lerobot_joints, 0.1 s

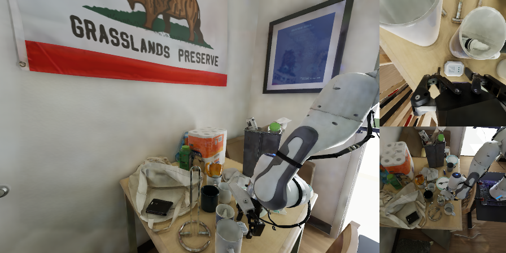R joints -3 27 13 -139 25 175 100, 513 88 21, 16 16 -97, 88 -46 7, 76. Camera 262 582 563, 77 -60 -20, -61 -79 2
{"j1.pos": -2.9, "j2.pos": 26.9, "j3.pos": 13.0, "j4.pos": -138.7, "j5.pos": 25.0, "j6.pos": 175.5, "j7.pos": 99.6, "grip.pos": 86}

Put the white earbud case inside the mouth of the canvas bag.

{"j1.pos": -3.1, "j2.pos": 28.9, "j3.pos": 13.3, "j4.pos": -136.8, "j5.pos": 25.0, "j6.pos": 175.6, "j7.pos": 99.4, "grip.pos": 86}
